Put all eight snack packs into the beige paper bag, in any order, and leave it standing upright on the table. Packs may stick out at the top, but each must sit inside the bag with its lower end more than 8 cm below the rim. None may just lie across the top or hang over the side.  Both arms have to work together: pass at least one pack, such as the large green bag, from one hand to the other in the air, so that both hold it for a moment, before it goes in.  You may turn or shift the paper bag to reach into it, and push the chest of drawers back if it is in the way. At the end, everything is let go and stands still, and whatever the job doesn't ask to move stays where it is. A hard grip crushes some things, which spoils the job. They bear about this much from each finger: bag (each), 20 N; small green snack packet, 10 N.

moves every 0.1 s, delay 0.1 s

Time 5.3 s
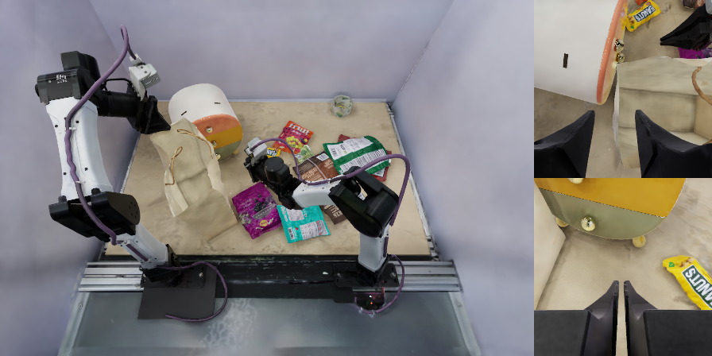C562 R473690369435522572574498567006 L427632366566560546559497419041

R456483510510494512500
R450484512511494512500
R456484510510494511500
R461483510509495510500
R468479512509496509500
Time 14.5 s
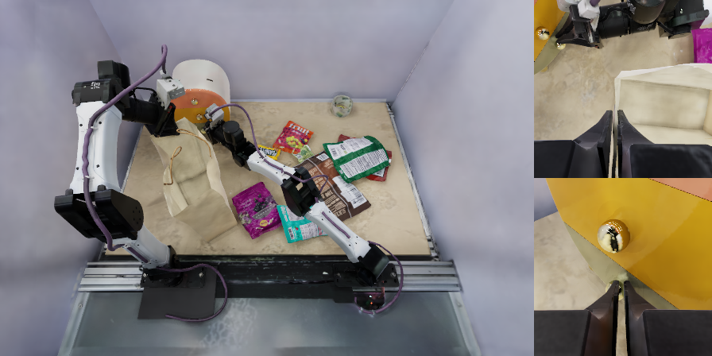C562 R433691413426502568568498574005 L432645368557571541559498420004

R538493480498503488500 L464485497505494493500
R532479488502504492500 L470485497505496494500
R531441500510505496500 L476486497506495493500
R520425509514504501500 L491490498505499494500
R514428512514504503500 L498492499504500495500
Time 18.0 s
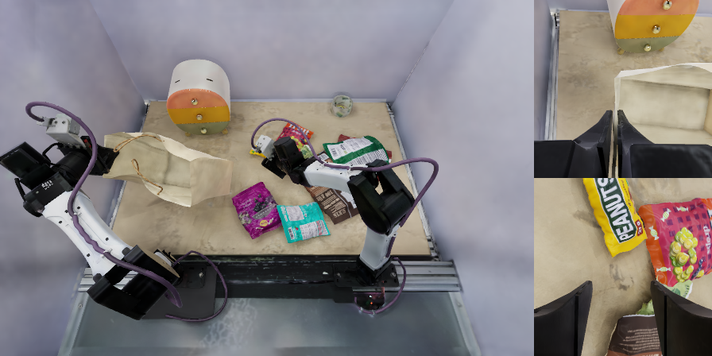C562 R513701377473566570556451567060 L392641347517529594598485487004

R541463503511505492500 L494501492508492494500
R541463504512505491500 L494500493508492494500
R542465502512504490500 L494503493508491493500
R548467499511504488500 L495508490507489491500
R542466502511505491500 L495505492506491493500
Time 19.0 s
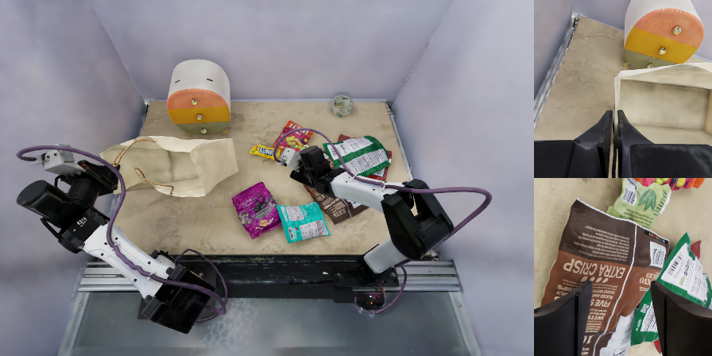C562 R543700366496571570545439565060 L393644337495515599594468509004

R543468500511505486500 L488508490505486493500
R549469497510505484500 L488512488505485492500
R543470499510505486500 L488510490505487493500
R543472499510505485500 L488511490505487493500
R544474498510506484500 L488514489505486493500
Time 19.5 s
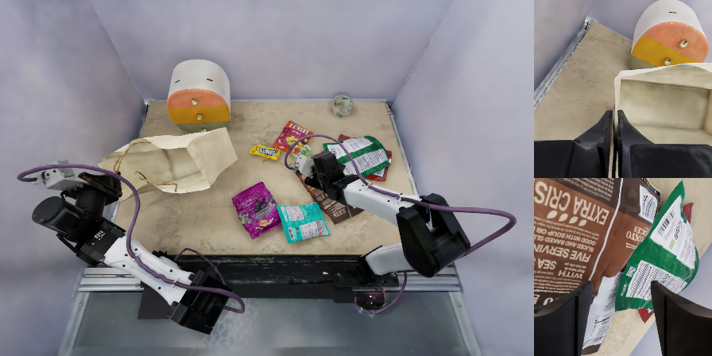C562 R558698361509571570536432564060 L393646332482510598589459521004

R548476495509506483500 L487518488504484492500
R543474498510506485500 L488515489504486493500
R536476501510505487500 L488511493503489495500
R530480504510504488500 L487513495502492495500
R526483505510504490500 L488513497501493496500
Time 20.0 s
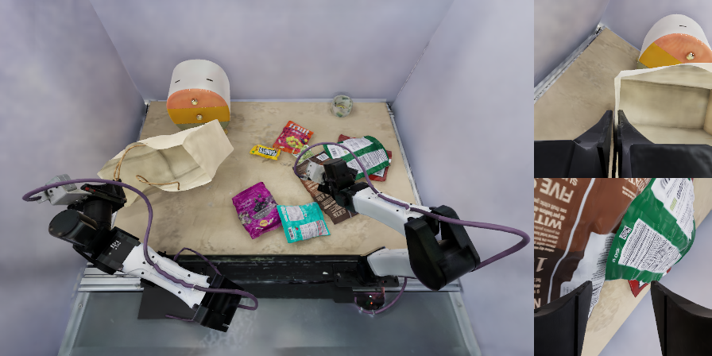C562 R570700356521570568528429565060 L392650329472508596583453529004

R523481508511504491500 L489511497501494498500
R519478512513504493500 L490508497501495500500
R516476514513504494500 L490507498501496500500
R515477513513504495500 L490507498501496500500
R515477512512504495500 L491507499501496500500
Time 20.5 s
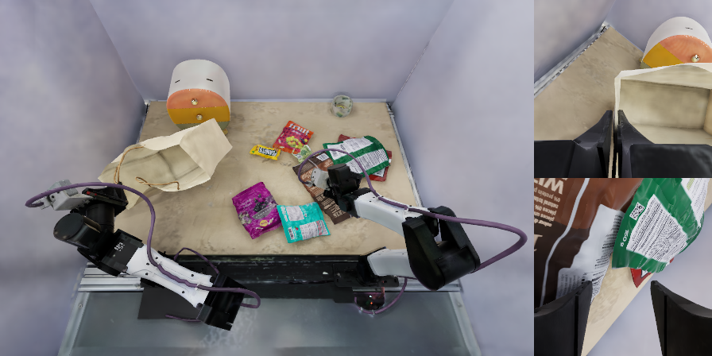C562 R575703354527569567523428565060 L392653328469508595581450531004

R515479511512504495500 L491506499501496500500
R515479511511504495500 L491505498501496501500
R512478513512504495500 L490505499501496501500
R510477514511503496500 L490504499501497501500
R508477514511503497500 L490504500501497501500
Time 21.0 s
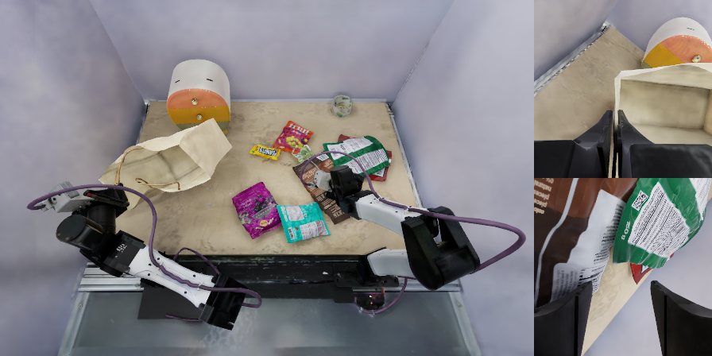C562 R578703353529568568522426564060 L392654328468508594580450532004

R508477513511503497500 L491503500501497501500
R507478512511503497500 L491503500
R507478512511503498500 L492503500
R506480511510503498500 L493501500
R504483509508502499500 L495501500
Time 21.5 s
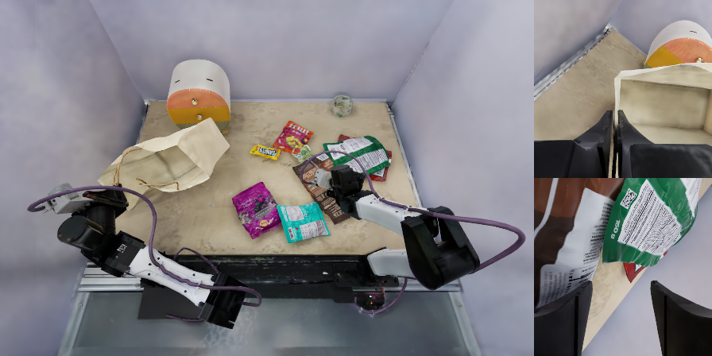C562 R579701355532564570521423561060 L390654327466507594580450533004

R501487506506501500500 L497501500
R500492504503501501500
R499496502
hold
hold
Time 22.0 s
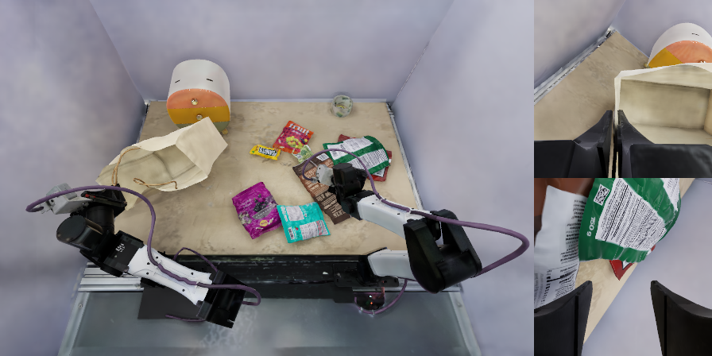C562 R580698357533560573521420556060 L389654328465507594580450533004

hold
R496508502499501500500
R493516504500503500500
R499519516501503500500
R504516528504502500500
R510506540510501500500
R512496549515500498500
R510492554514497499500
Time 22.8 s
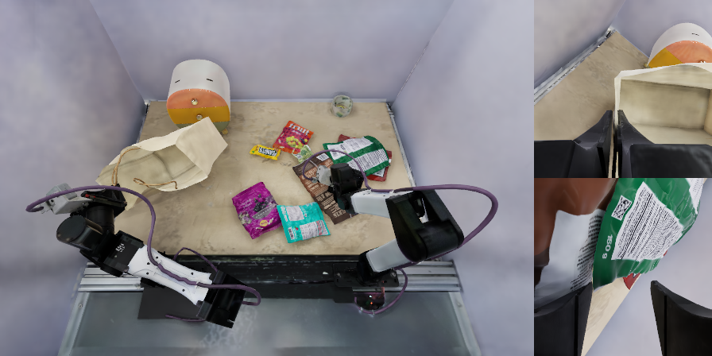C562 R585706362540559570521420556060 L389654328465507594580450533004

R508491556512496500500
R504493542508495501500
R499495527505495501500
R493498514502495501494
R492498510502495501494
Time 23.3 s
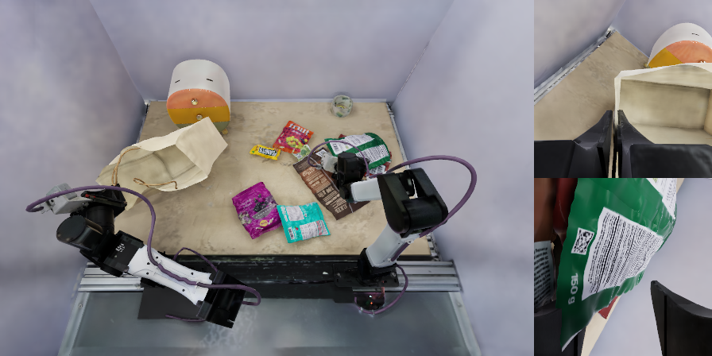C562 R589705374540553575520415549059 L389654328465507594580450533004

R493498509502496501489
R493498509502496501489
R494499508502497501489
R495499507501498501490
R497499504501499501493
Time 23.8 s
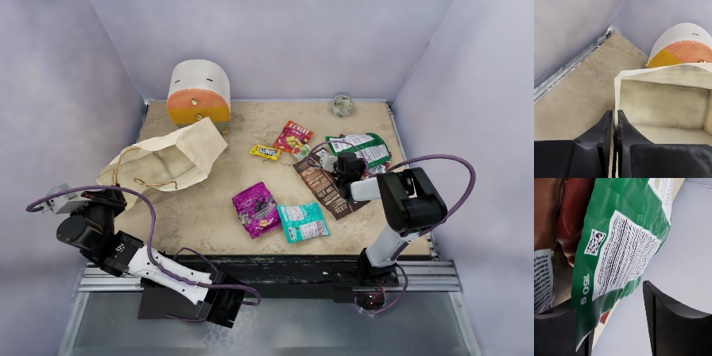C562 R587704376538552577519415549041 L389654328465507594580450533004

R499499502
hold
hold
hold
R500500499500500500494
R500500499500500500494
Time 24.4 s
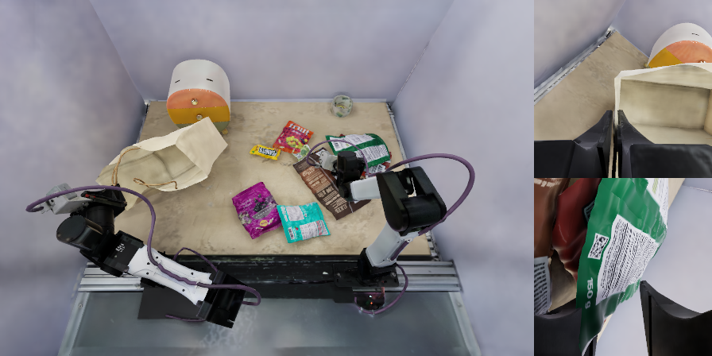C562 R587704376537552577519415548035 L389654328465507594580450533004

R500500499500500500489
R501500499500500500491
R501500499500500500493
hold
hold
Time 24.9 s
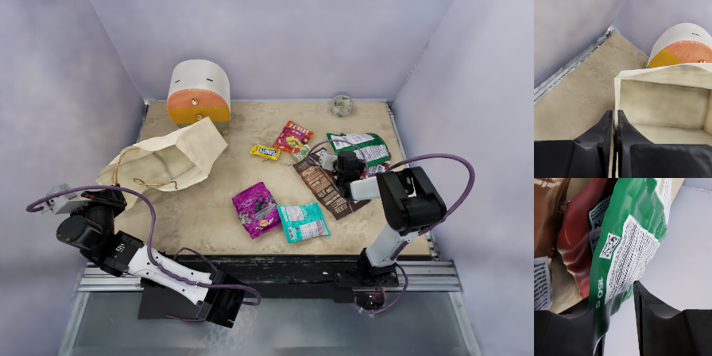C562 R587704376537552577519415548024 L389654328465507593580450533004

hold
hold
R500500499500500500494
R500500499500500500494
R500500499500500500494
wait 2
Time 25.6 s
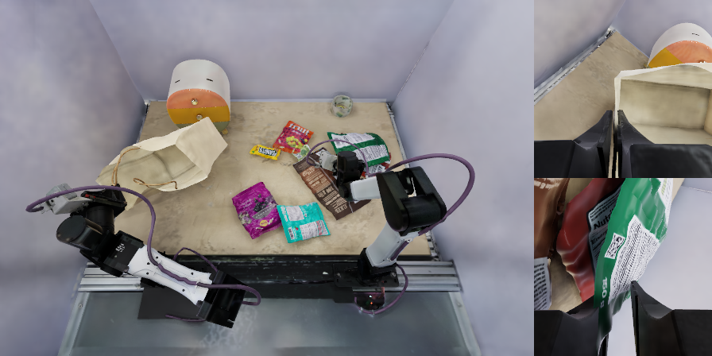C562 R587704377536551578519414548018 L389654327465507593580450533004

R500501498
R500501498499501500494
R500501498499500500494
R501501498499501500495
R502502497
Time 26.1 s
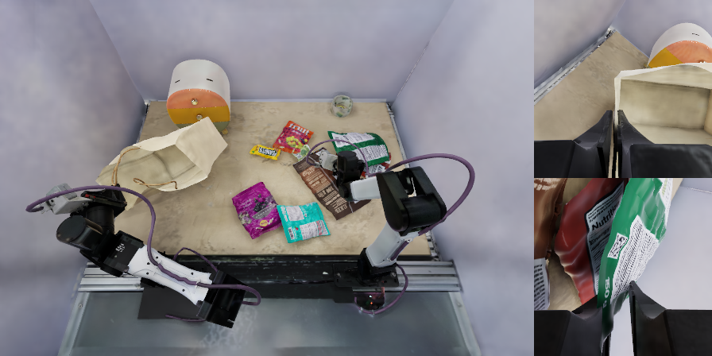C562 R587704377536551578519414547015 L389654327465507593580450533004

R501502497
R501502497
R501502498499501499495
R501502498499501499504
R502502498
R501503497
R501503498
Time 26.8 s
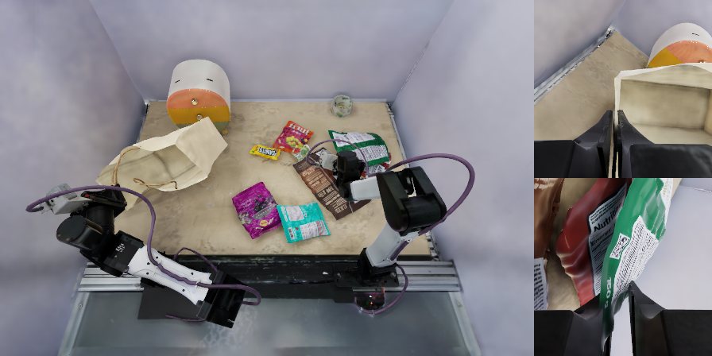C562 R587703377537551578519414547014 L389654327465507593580450533004

R500485496504500497500
R499468494509500495500
R498452492515500493500
R497441493519500492504
R497434497522500491500
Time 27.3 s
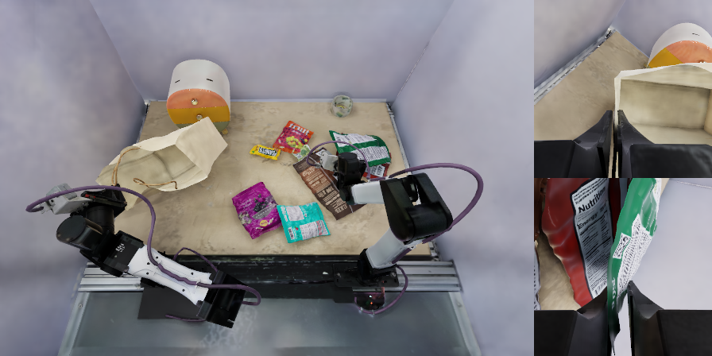C562 R587696373539545581515411542012 L389654327465507593580450533004

R497429500525500490500
R499441503522501492500
R500454505518501495500
R501468505513501497500
R500476504510501499500
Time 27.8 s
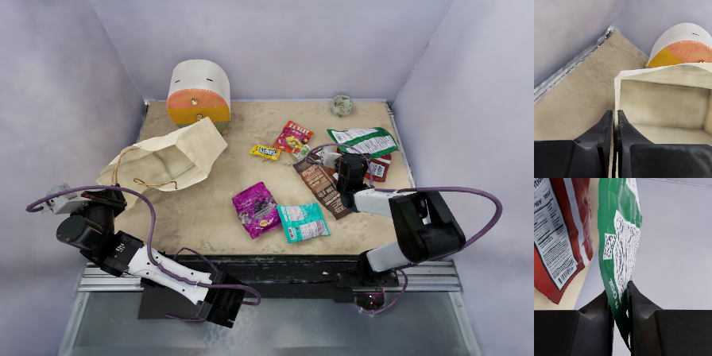C562 R586684373541531586508405530011 L389654327465507593580450533004

R499478504510500499504
R499478504510500500500
R499479504510500500500
R498482504509500501500
R498486504507500501500
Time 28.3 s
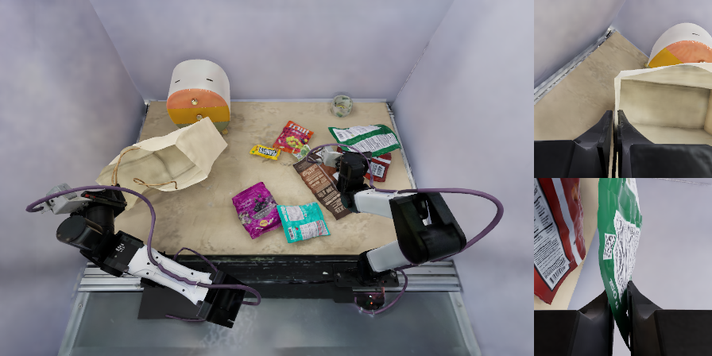C562 R586680373542525587506403525011 L389654327465507593580450533004

R499492503505500501500
R499497502
R500499501
hold
R500504500
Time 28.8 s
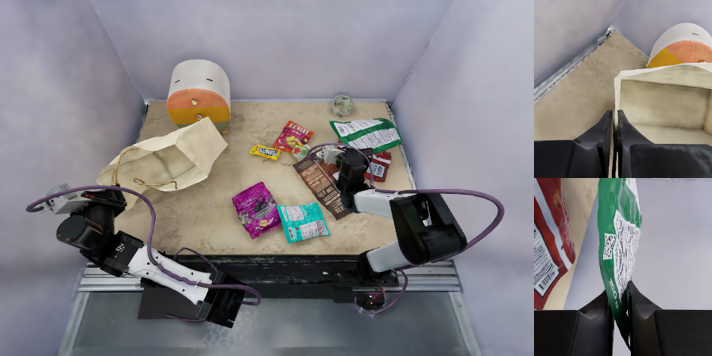C562 R586677374542521588507402520011 L389654327465507593580450533004

R500504500
R500504500
R500504500
R500504500
R500504500
R500504500
R500503500
R500503500
R500503500
R500503500
R500503500
R487496494498497502490
R475489489498495504491
R464481484499493506504
R470477485502495507500
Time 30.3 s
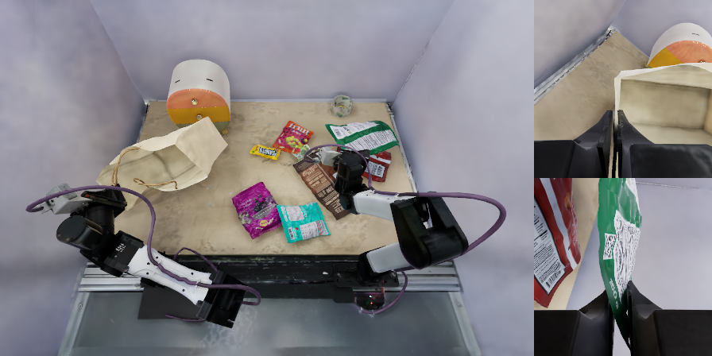C562 R579677372536525590506403525010 L389654327465507593580450533004

R473476485502497508500
R474478485501498508500
R469475483500497509500
R471471488502497509500
R472466489504497511500
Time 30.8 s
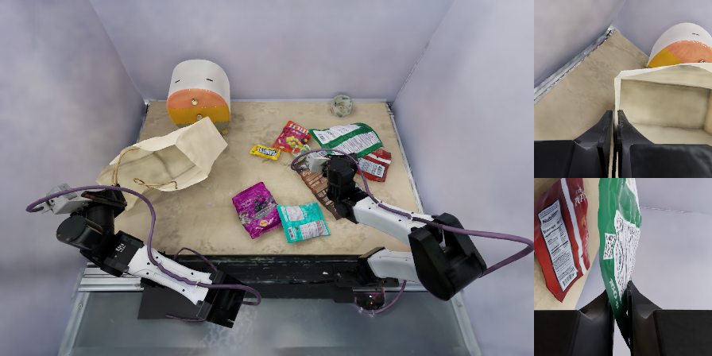C562 R565673366524529592510404528010 L389654327465507593580450533004

R473466487503498511500
R468466483502497511500
R474468486503498510500
R476467485503498510500
R477468483502498510500
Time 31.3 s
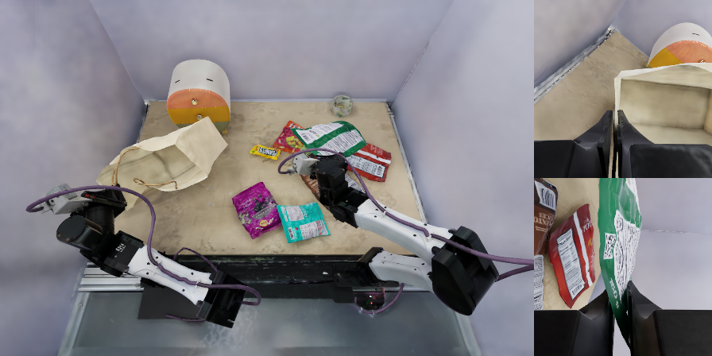C562 R552665360513531594516406529010 L389654327465507593580450533004

R472465480502497511500
R475465484502497510500
R478464483502498511500
R480465480502499510500
R477464476502498511500
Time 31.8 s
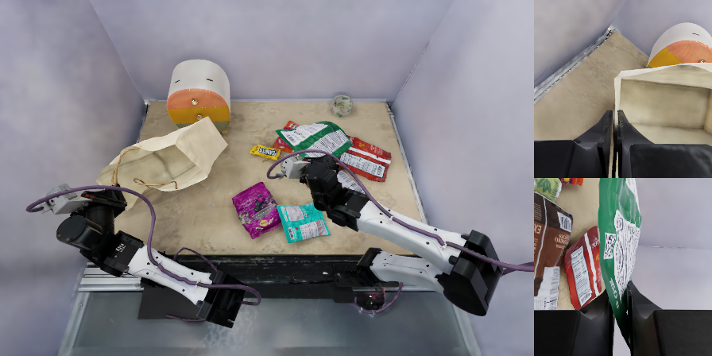C562 R539658354501533594520408532010 L389654327465507593580450533004

R480466479502498510500
R483465479502498511500
R485464478502498511500
R480462473502497511500
R484464477502497511500
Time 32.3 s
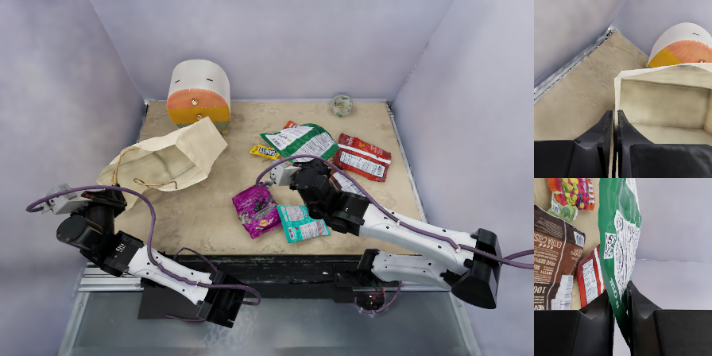C562 R528652346489534593524410535010 L389654327465507593580450533004

R486464477501498511500
R488465477501498510500
R484462473501497510500
R486465477501498510500
R481461472500496511500
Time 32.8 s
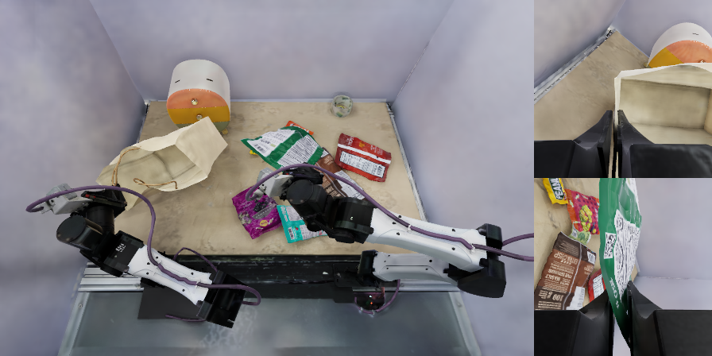C562 R517642336474532591529412539010 L389654327465507593580450533004

R475458466499495512500
R465453457498491513500
R461450454497490514500
R464451457496491514500
R466452459495492513500
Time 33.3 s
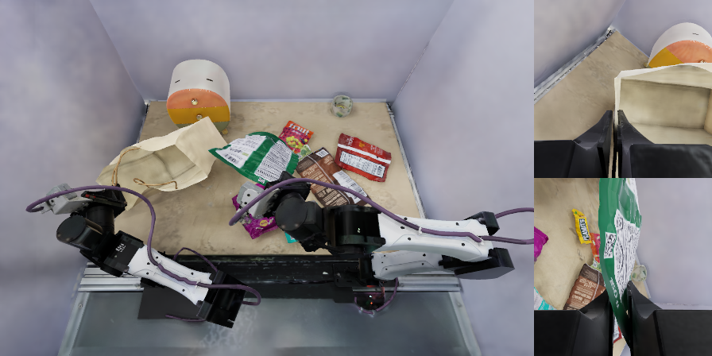C562 R500627319454530584533418547010 L389654327465507593580450533004

R471459464494494511500
R476464470494496510500
R480470474494497508500
R489477482496499506500
R487477481496498506500
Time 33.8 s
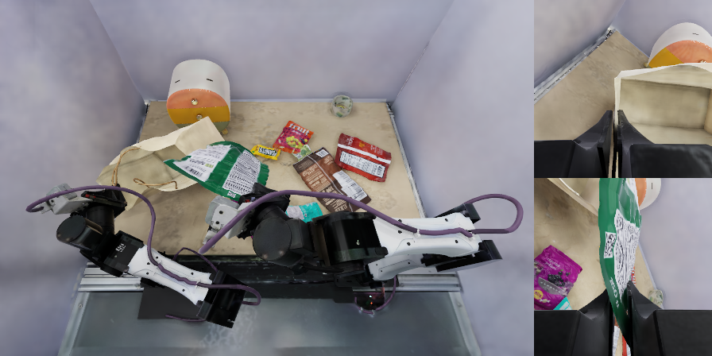C562 R485616305441530575535426557010 L389654327465507593580450533004

R485477479495497507500
R480473474494495508500
R484477478494496507500
R483479477494495507500
R480481475493494507500
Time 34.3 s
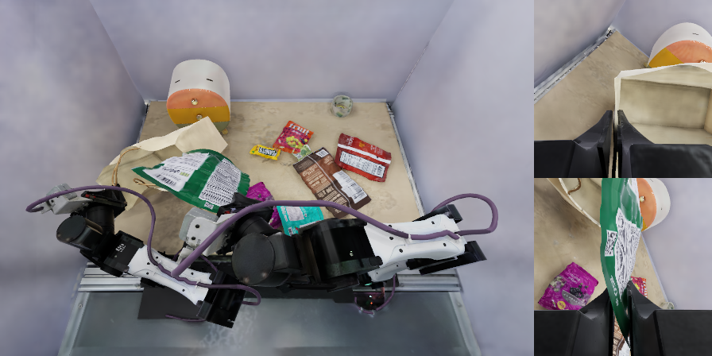C562 R476609297435529570537431562010 L389654327465507593580450533004

R475481469492492508500
R477484471492492507500
R481489476492493506500
R486490484493495505500
R488490488493495505500
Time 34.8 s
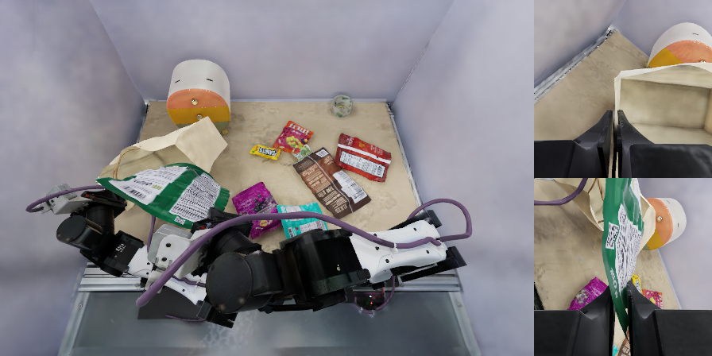C562 R466606288428530563535437570010 L389654327465507593580450533004

R490489489494496505500
R492490489494496505500
R494490491495497504500
R495490491495497504500
R496490492496497504500
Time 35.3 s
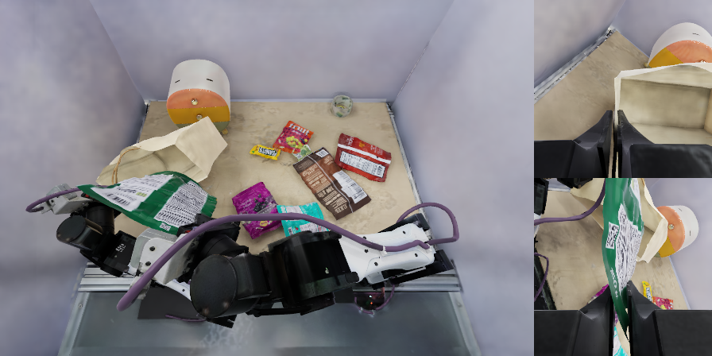C562 R461606285425531558533441574010 L389654327465507593580450533004

R496490492496497504500
R497490492496497504500
R498489493496498505500
R501489495497498504500
R503489496497499504500
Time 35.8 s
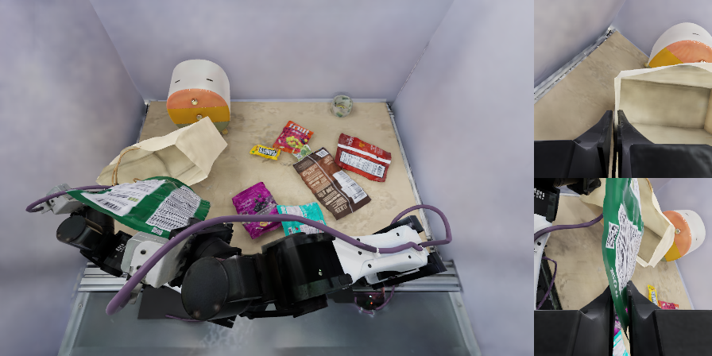C562 R459606283423531556532443576010 L389654327465507593580450533004

R503489497497499504500
R504488498498500504500
R504488498498500504500
R503489498498500504500
R502493499
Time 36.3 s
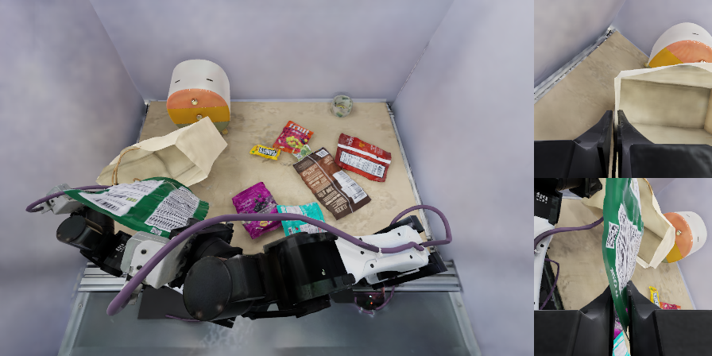C562 R459604283422530555533445577010 L389654327465507593580450533004

R502498500
hold
hold
R494502511504494496500
R486503521507488492500
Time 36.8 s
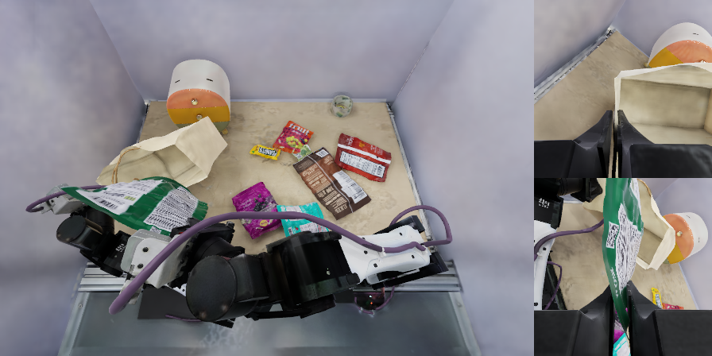C562 R459603282421530554533446577010 L389654327465507593580450533004

R482506531508485490500
R480508538508486490500
R479511535507486493500
R478514529506485496500
R477518528505485498500
